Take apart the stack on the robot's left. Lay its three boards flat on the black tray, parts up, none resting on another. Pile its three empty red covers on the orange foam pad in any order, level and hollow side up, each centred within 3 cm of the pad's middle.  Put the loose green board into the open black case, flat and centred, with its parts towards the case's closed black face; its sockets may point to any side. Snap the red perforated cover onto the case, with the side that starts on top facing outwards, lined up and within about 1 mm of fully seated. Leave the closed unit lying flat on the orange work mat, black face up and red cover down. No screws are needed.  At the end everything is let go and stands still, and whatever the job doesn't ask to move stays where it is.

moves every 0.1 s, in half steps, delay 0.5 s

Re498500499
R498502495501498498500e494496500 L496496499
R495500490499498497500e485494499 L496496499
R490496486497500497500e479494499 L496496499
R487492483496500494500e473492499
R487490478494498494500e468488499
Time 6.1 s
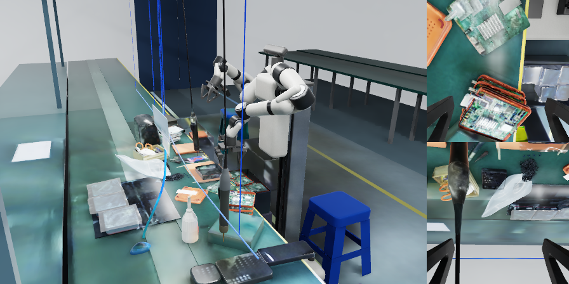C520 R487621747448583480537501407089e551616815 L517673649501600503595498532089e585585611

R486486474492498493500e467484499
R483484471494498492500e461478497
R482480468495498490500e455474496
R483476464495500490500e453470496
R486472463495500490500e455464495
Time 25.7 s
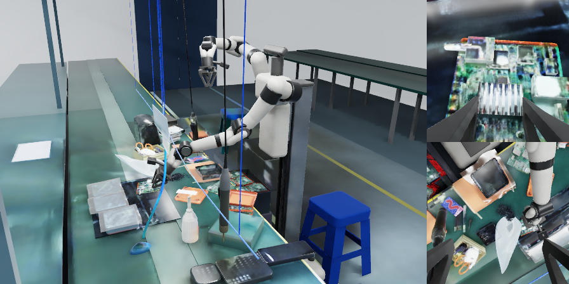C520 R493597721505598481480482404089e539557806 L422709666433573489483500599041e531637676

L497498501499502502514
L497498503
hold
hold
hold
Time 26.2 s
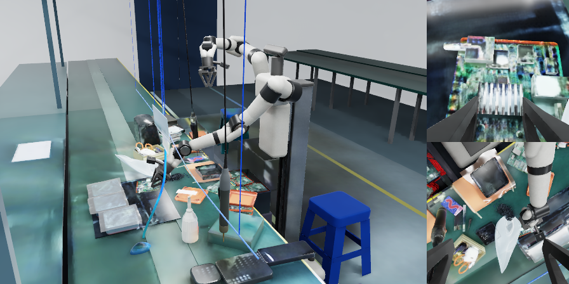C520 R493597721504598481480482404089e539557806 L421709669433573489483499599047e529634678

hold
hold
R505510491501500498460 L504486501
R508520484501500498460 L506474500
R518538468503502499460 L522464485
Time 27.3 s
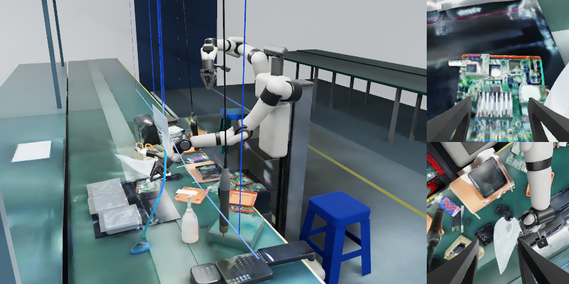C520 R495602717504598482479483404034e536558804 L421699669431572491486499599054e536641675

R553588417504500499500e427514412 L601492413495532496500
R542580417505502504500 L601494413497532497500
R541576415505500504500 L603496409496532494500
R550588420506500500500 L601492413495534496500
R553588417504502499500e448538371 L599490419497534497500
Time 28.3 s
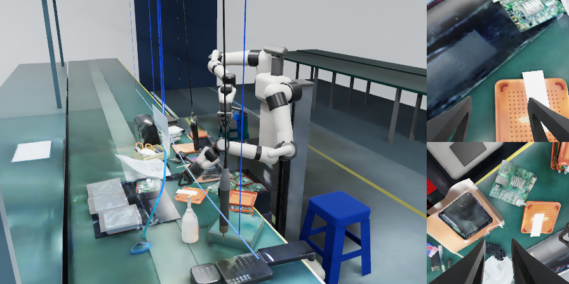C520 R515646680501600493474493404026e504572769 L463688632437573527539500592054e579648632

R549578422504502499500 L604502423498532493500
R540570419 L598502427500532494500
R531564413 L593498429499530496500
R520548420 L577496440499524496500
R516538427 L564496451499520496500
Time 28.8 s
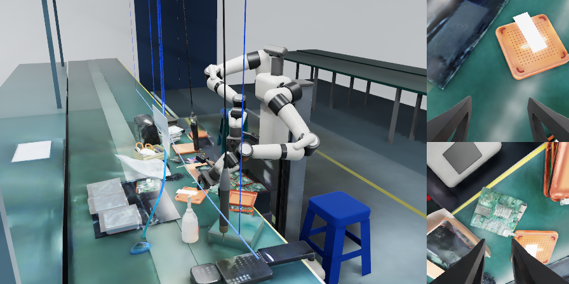C520 R525669660499600499473499404026e500586737 L487683612448574543565502576054e598636620

R513524447 L544496467501516498500e500462481
R510516465 L528496476501510498500e499458480
R511510487 L514496486
R508504496 L502496494
R506502502
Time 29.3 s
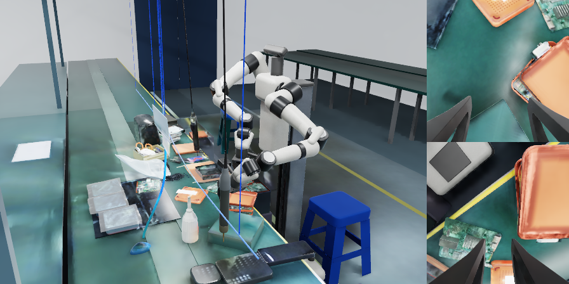C520 R530685640498600501471500404026e507600717 L509681594463576554583500556054e604629616

R503502503
R503502503
R503502503
hold
hold
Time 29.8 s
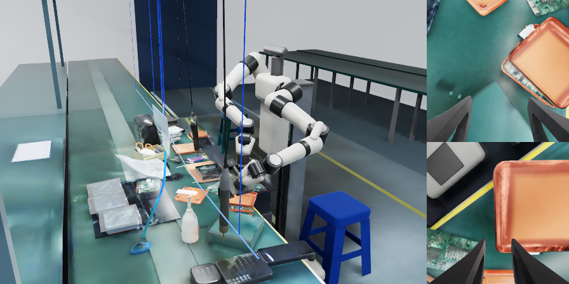C520 R531688633498600500472499404026e511603711 L515680590468576556586499550054e604623614

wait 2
R502510501
R502522501
R504534499
R508536496500496500500
R508532494
R506526494
R505518493
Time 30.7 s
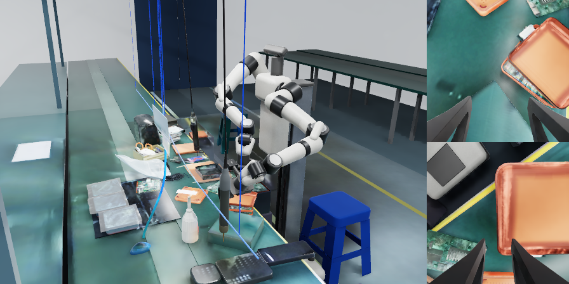C520 R531690634499600501471500404026e511604711 L515680590468576556586499550054e604623614

R504512495
R504504495
R503500497
R501498496497500501474
R502498494497500501474
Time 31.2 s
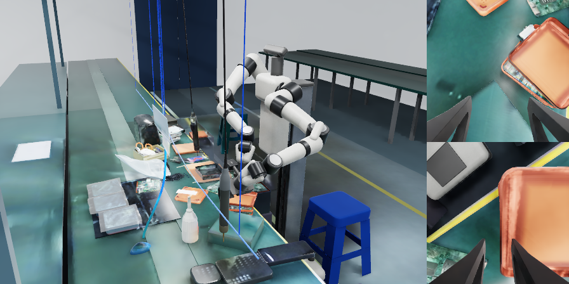C520 R531698634499600502472502404026e513608710 L515680590468576556586499550054e604623614

R499500496500500500488
R501498496
hold
hold
hold
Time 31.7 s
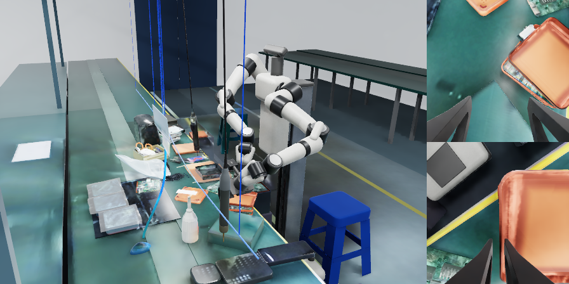C520 R532699634499600502472501404002e513609710 L515680590468576556586499550054e604623614

hold
R500488500
R502478501
R499460502
R492450506
R487458506
R478476513504506501499
R478492515504506501499
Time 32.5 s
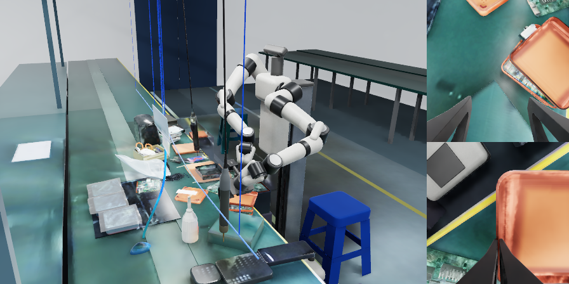C520 R533698633499600501473501404002e513609710 L515680590468576556586499550054e604623614

R481500510502506501499
R486504510
R485504512502506501499
R485506512502506501499
R486506510
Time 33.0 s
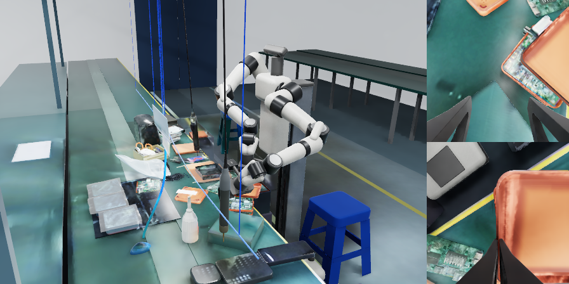C520 R535687632499600500476499403002e512603710 L515680590468576556586499550054e604623614

R488504509
R494502504
R495500502
hold
hold
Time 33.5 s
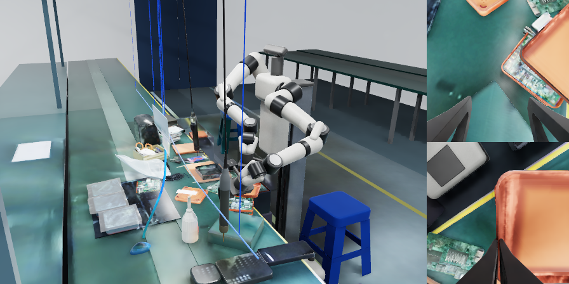C520 R534687632499600500475500403002e511603710 L515680590468576556586499550054e604623614

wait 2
R500500513
R498500525
R493502550
R488504570500504500498 Le500474489
R485506596 Le498470487
R479510618504504501498 L504498495
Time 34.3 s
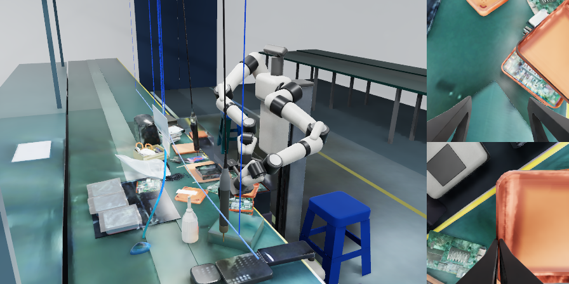C520 R533687634499600501473500404002e510602713 L515680590468576556586499550054e604623613

R478508632504506501498 L499500496
R475506635501508503498
R478506639501506503498
R477506641502506501498 Le497472490
R478502639502506501498 Le498470489
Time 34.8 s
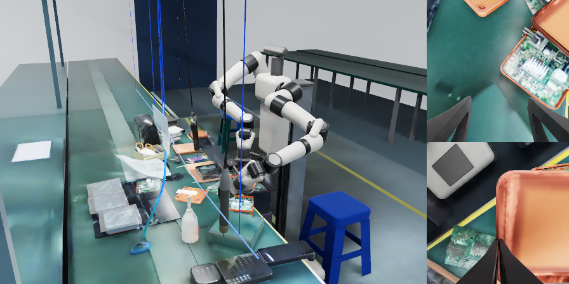C520 R533687652500600500472500404002e503600726 L515680590468576557587499550054e604620612

R477502636501506503498 L499494496
R482502634 L496496499
R482500634497504501498
R480500633499506502498
R480498633499506502498
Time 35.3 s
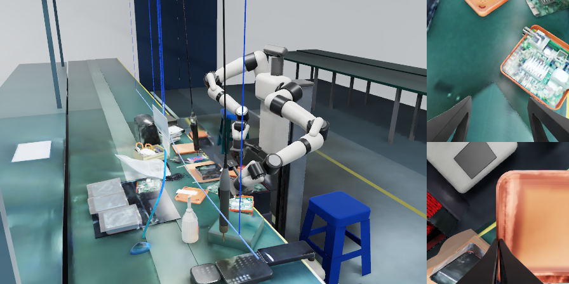C520 R528688687500600502466501406002e500591752 L515681590469576557587498550054e604618612

R481498629500504500498 Le498482495
R482498634500506500498 Le498482495
R478498632499506502498e614454598
R475498635499506504498e630470600
R481502637502508501498
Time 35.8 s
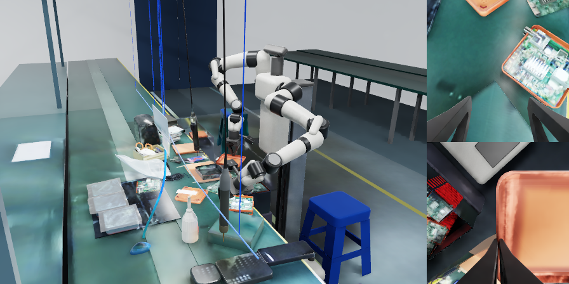C520 R525688718500600502463502407002e507578777 L515680590468576556586499550054e603617611

R482506638503510499498
R473502628500510500498
R469504629500510500498
R461506628502510501498
R456506629502512501498e517508512 Le499486496
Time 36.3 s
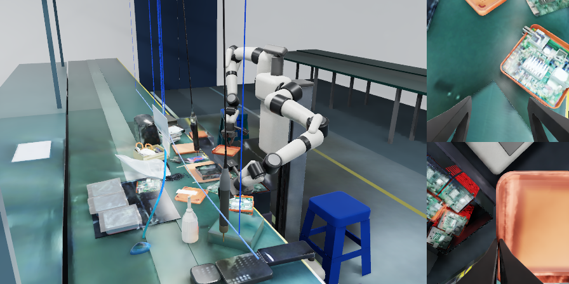C520 R521688751500600500460500408002e532566799 L515681590468576557586499550054e603615610

R445506623500514500498e492512510 Le499486496
R459516626501516496498
R463526608501514492498 L504504508499508502505
R438522578500508494498 L508510518500514500505
R407524535497500497498 L516522533498528499500
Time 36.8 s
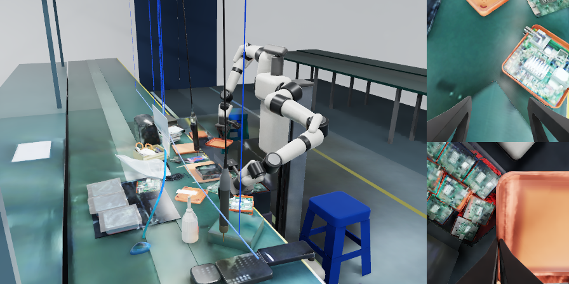C520 R511688783499600501452500412002e548564807 L515680590468576556586499550054e603615610

R404530512495498496498 L521534548497540497500
R404538500498498495498 L523540561496550499500
R403540491498496493498 L523538568497556501500e473518503
R414536480498494495498e430566471 L523536561498552499500e470508500
R430534475498494495498e446562474 L519528549496544499500
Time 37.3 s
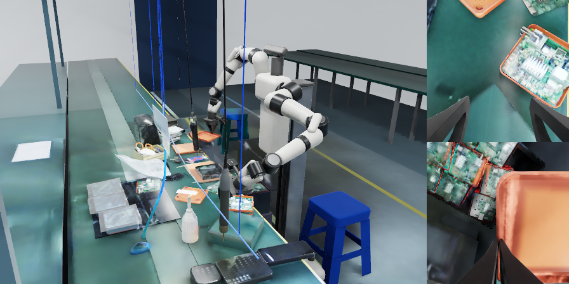C520 R493690813497600503440501420002e539568806 L515681592471576558590501544059e602614610

R467534486499494491498 L508514531497532501500
R485530495501496492498 L508512526500522500500
R495520490500496494498 L509510516499510497500e487484493
R499512485499496496498 L507506509e492478493
R505510485499494496498 L503496492
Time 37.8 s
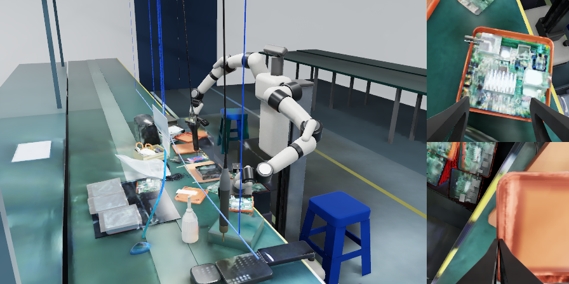C520 R463694814495600501439497421002e520581799 L523692608502579562600500498059e597620611

R505508487 L500494489
R505508487
R505508487
R504506489
R502504494
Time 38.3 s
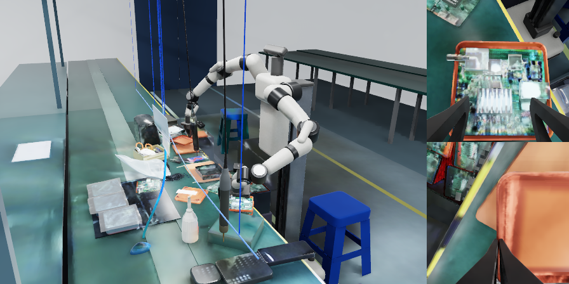C520 R461697815498600502439500421002e515587797 L524694613508579561599499488059e594620612

hold
hold
hold
hold
R506512496 L497512501502498501500
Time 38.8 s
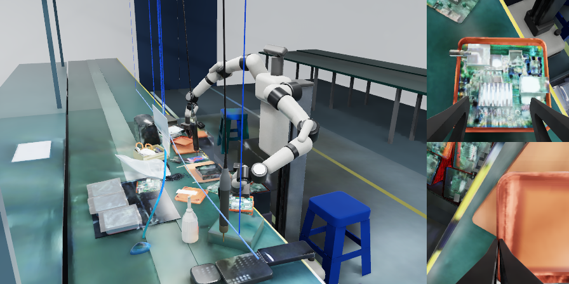C520 R461698813499600501440500420002e515587796 L524693611507579561599500488059e594620611

R512522490 L497522501500496500500
R514530486 L496532505500494500500e489506502
R514532486 L494536506502492501500e484504503
R505528491 L496532501
R502526494 L491522501
R499516496 L492516504
R496506501 L495512502
R493500502499502504524 L497506501e488492498
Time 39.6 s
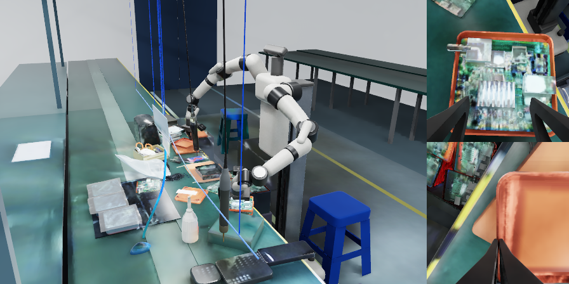C520 R463701812500600502441502419002e515588796 L524699612506579561600499492059e593621612

R491498501499502504524 Le491486497
R491498501501502504518 L497496497
R493498502
hold
hold
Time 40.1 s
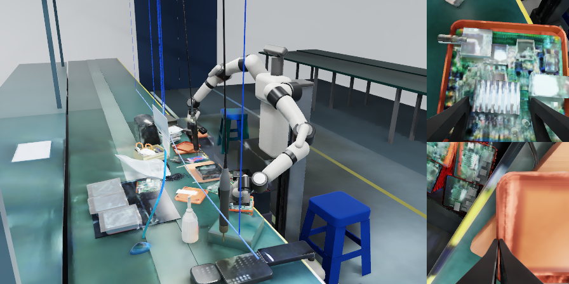C520 R465706811501600501441502419005e514591796 L524704612504579562600500493059e590624613

hold
L500500500500500500460
L500500500500500500460
L500500500500500500460
L500500500500500500460
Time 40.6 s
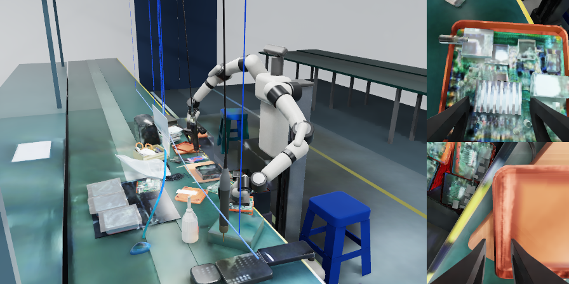C520 R464706811500600502441501419025e514591796 L523704612504579562600500493059e589622613

L500500500500500500460
L500500500500500500460
hold
hold
hold
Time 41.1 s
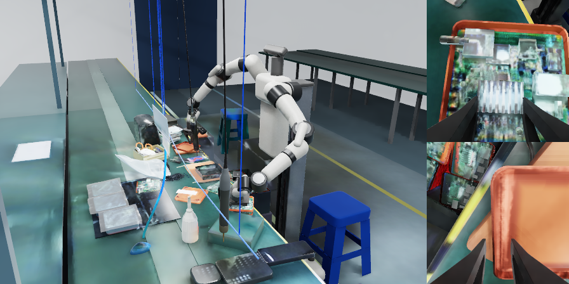C520 R464706811499600502441501419025e514591796 L523704612504579562600500493041e589622612

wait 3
L500486500
L500474500
L495448502
L490432503500496500490
L459444509498484499490
L434464512498474499490
L401484533502464501490e477496500
L381494540502456501490e466512505
L366492543499452502490
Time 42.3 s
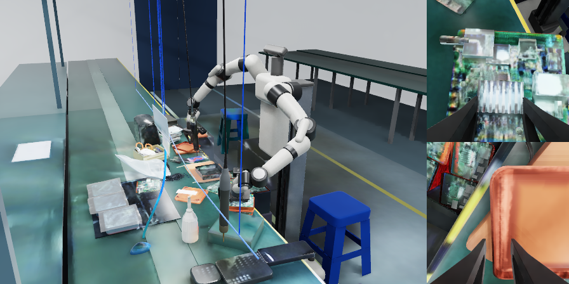C520 R464706811499600502441501419025e514591796 L523695612504579562600500493041e590617611

L362488542499452502490
L369494540499448502490
L373500546501444503490
L384500546502446501490
L392498542502446501490
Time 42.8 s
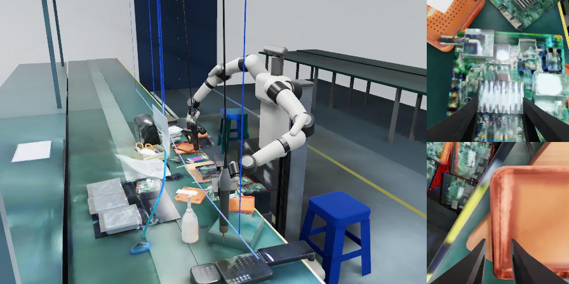C520 R464706811499600502441501419025e514591796 L499692616484580557595498530041e586614611

L392500540501442503490
L394504541502438501490
L398508542504436499490
L394502541504434501490
R502486501 L395504543503436503490
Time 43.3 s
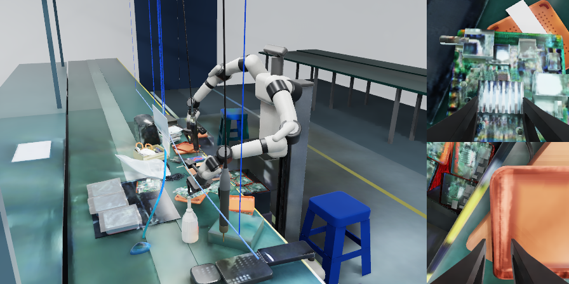C520 R464706811499600502441501419025e514591796 L469693622459582540568499573041e573624617

R500472500 L399508551504438501490
R518452504 L417516549504450499490
R539436516 L430520547504462501490
R575432521 L456526535501482503490
R593430518 L479530524
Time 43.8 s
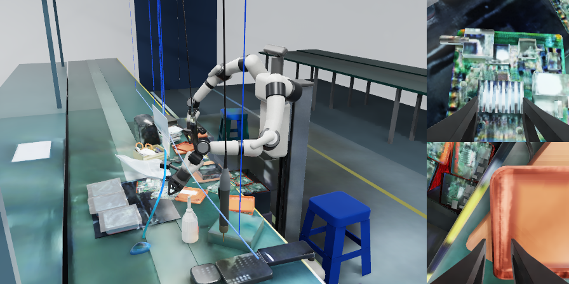C520 R464706809499600501441500419025e516588797 L444697626444583508515500599041e553635634

R602436500502500501500 L490526516
R594440487504496501500 L493522513
R581454451501490503500 L486510521
R573466433501486503500 L483504530
R565478407502480501500 L485496524
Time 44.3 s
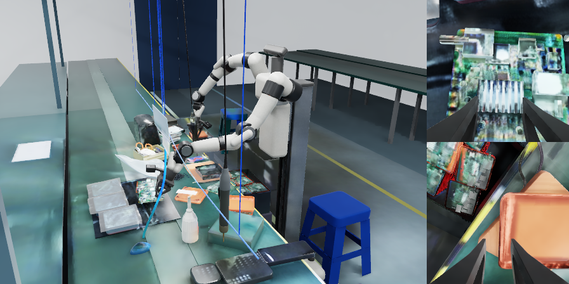C520 R475695807500600500442499418025e524578801 L432704632445583492485499599041e535634654

R559484394504478501500 L490496516
R551488380501480503500 L494494506501502503515
R548492379501482503500 L494494504501502503515e503506503
R539496386502484501500 L496494505502500501514
R533500389503484499500 L500502506
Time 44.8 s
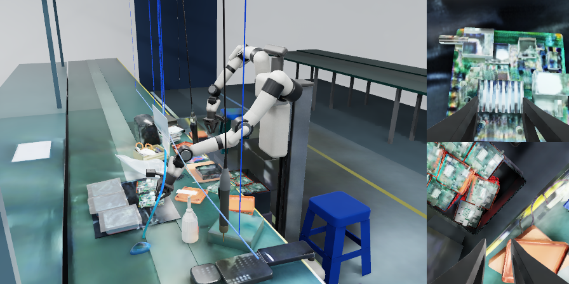C520 R500684791501600500451500413025e546565807 L431710635445583492485500599041e531630657

R528502380503484499500 L504492506
R534506376501486498500e417538483 L504478506
R531508371501488498500e401550473 L514452490499502502500
R529512370499490496500 L528446480498504499500
R533512367499488496500 L562460458498516499500
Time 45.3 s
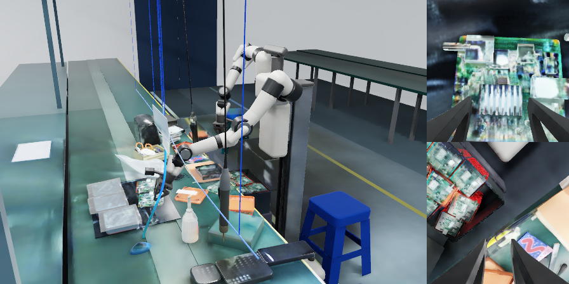C520 R510681761498600500463500407025e545566806 L430708635444583492485500599054e532631656

R529506360499488497500 L587474446499526502500
R535506360499488496500 L613490428500534500500
R533506359499488497500 L621496424499538497500
R530508362499488497500e427570378 L616488425496540499500
R530506364499488497500e443564374 L610480431497542503500
